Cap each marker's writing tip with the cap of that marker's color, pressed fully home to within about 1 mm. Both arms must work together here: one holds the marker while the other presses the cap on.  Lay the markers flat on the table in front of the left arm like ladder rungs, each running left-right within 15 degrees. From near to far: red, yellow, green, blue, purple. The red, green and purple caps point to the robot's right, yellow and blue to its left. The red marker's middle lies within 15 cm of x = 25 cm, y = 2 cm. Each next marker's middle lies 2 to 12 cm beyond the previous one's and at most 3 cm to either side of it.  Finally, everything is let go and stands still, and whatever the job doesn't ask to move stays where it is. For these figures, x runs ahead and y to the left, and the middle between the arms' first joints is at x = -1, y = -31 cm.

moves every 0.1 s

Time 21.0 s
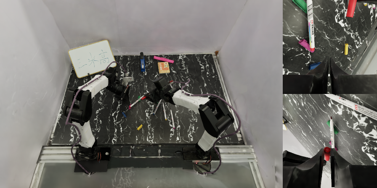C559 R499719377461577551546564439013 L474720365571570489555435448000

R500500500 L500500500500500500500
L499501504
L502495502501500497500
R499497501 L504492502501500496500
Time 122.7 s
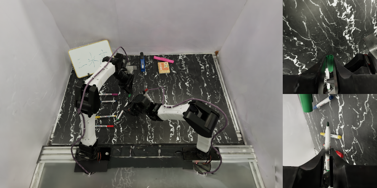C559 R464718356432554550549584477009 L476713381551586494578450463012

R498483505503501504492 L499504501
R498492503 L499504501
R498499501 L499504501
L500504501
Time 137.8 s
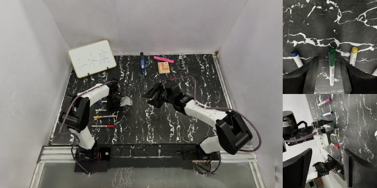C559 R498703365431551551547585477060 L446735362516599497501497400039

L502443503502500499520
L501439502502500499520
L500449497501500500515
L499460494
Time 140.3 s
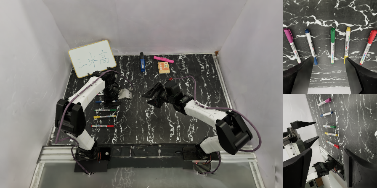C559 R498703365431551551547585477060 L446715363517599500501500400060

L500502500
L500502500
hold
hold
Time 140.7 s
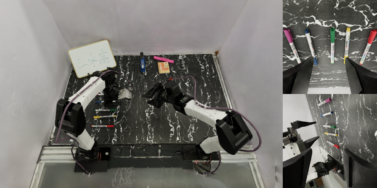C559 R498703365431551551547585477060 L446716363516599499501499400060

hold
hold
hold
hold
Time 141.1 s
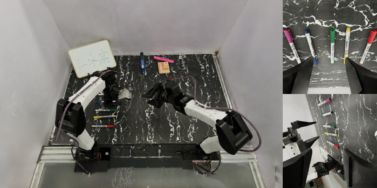C559 R498703365431551551547585477060 L446716363516599499501499400060

hold
hold
hold
hold
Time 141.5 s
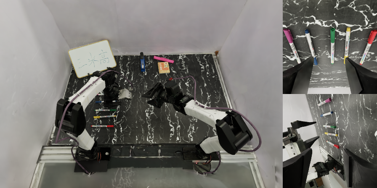C559 R498703365431551551547585477060 L446716363516599499501499400060

done
